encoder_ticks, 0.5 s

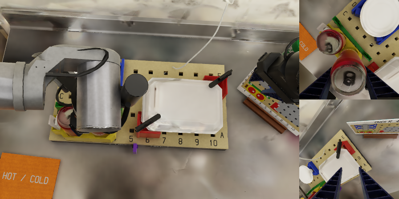R joints -66 -80 37 -107 -90 85 -6, 425 -254 241, 33 11 -94, -59 -76 -29, 39. L joints -108 58 -87 -116 94 85 -44, 344 131 182, 17 21 -96, 77 -64 0, 65. Camera 149 13 857, 34 -2 -94, 5 -100 3
1294,1138,2470,826,1026,3011,1984,39,820,2703,1062,732,3112,3013,1546,65

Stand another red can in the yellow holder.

1294,1138,2470,826,1026,3011,1984,40,848,2690,1040,730,3072,2987,1532,24
